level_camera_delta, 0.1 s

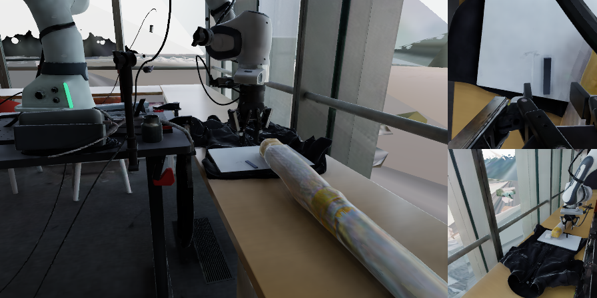R 78 257 840, -2 100 1, 90 1 44, 45. Camera 357, 0 32 95, 100 -1 0

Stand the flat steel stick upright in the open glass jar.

R497532515499500498487
